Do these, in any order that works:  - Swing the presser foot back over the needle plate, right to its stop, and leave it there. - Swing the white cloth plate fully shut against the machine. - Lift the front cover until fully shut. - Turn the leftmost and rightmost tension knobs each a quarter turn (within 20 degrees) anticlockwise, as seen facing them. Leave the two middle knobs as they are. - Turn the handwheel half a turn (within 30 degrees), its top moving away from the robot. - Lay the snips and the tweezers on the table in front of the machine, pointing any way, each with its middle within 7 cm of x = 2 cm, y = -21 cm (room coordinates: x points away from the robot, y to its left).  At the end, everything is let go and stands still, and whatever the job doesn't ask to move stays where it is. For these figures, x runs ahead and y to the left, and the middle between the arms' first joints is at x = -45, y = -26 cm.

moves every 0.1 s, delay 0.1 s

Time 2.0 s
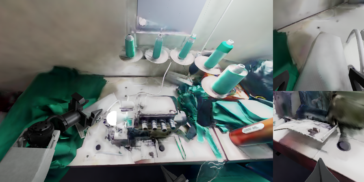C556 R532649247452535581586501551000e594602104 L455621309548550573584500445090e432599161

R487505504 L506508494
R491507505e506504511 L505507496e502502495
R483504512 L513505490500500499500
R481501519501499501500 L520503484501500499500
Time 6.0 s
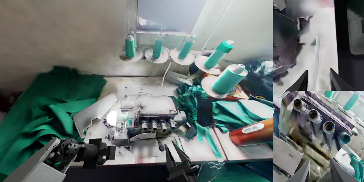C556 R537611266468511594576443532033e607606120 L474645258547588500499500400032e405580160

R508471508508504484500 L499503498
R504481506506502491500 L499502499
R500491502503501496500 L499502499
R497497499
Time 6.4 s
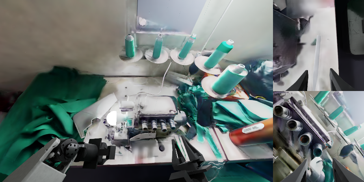C556 R540601269475505597564426520037e612606124 L473645258547588500499501400032e405580160

R497499499
R498499499
R498498499
R498499499
R498499499
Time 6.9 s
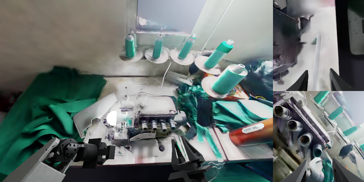C556 R540601268476505597564426520037e612606125 L473645258547588500499501400032e405580160

hold
hold
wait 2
R500503508 L500506500500497497500
R500506516 L501511500500494494500
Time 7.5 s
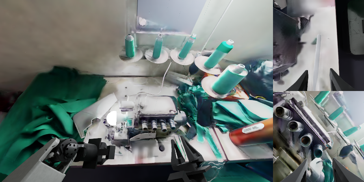C556 R540600269476505597564426520037e612606126 L473645258547588501500501400032e405580159

R500508526 L502520497499493492500
R500509531 L505524496499494492500
R499505525 L507521497499496494500
R501502517 L507515498499498497500
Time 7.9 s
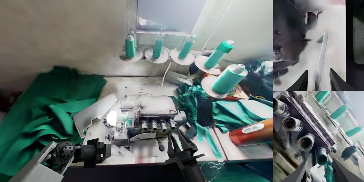C556 R539604277476506597563425520037e610608132 L472651259555583506509501400032e407583156

R500502507500500501477 L505509500
R499501502499499501477 L503505501
R499500500499499501488 L503504501
R499502500499499500495 L503503500
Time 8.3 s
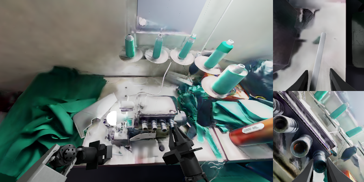C556 R540605281476505597563425519019e609608135 L473655258557582506511500401032e409585155

R499503499499497492495 L503503499500500500468
R499502499499495484495 L503502499500501500468
R499500501499491473505 L503502498499501500483
R499499501499489470500 L502501498499501500492
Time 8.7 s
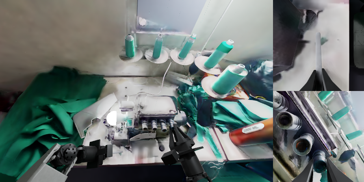C556 R540605281474509596551417522020e614607138 L474655259557582507511501401009e409585155

R501499501499492477500 L501501499500500500492
R501498502499491475500 L501500500500500500492
R502497502500491468500 L500500500
R499498501499489466500 L500495499
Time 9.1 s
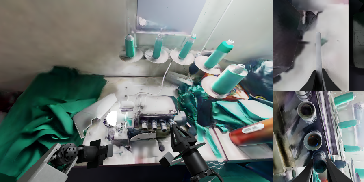C556 R540605281469519593520405526020e628603148 L474655259557582506511500401009e410585156

R500497502499491478500 L500495499
R502497503499492477500 L499492498
R500498501500491473500 L499484496
R500497502500492477500 L498486496
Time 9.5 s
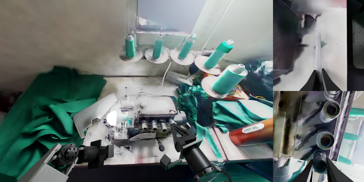C556 R540605281469533589474407526020e640595164 L475653259557582506510500401009e409585155

R499497502500491476500 L497482496
R501497502500491470500 L497484496
R500498501498489466500 L498485496
R497496502499491476500 L498492498
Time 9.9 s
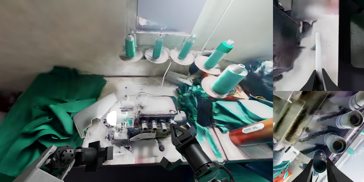C556 R540605281475545586437425521019e645588176 L475647257557582506510501400009e407583154

R498496502500494485500 L498497499
R500498501501497493500 L498498499
L498498500
R499499501500499500519 L498498500
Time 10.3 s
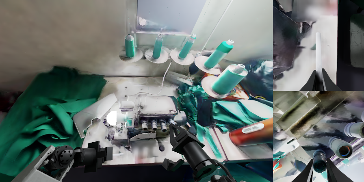C556 R540605281479551584422439517019e646585183 L475646257557582506510501400009e406582153

R498500500500499500519 L498498500
R498499500501500500513 L498498500
hold
hold
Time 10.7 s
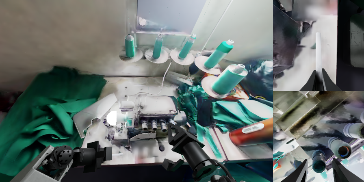C556 R539604281478550584422439516037e646585183 L475646257557582506510500401009e406582153

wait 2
R501498494
R500496487
R500494477
R499493469
R507499470497503512500
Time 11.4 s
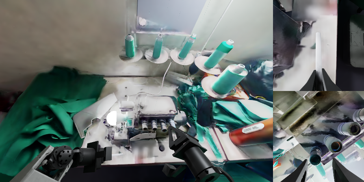C556 R538602275478549584422439515037e648585181 L475646256557582506510500401009e406582153

R509502481497504514500
R515507482497506516500
R512505487498506514500
R516509490496506518500
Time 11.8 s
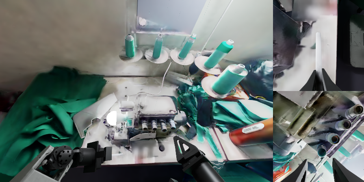C556 R542601268473547584437425522037e652584172 L475646256557582506510500401009e406582153

R515510493495506518500
R520512494496507519500
R517512494496506518500
R519515493494507520540
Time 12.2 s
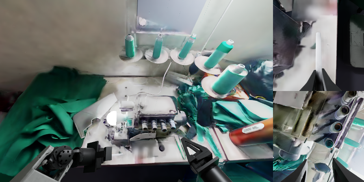C556 R547603266466543584462412529037e656584162 L475646256557582506510500401009e406582153

R517515494494506518540
R519514495495506519538
R517514495495506517519
R526523504490502520508e500500473
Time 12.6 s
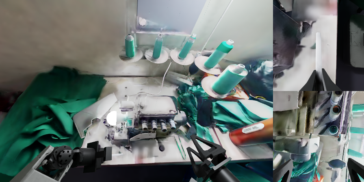C556 R554605266462538584491408538085e658584151 L475646256557582506510500401009e406582153

R533530514484498525500
R545535524482496524500
R543537526482493522500
R534534532496486512500
